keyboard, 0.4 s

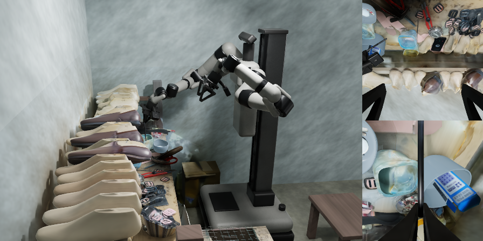R -203 671 1830, -38 92 10, -86 -31 -41, 6. L 91 452 1574, -57 82 -2, 7 2 -100, 89. Camera 859, 0 34 94, 100 0 0

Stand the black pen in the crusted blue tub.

R> f1 w18 i1 x6
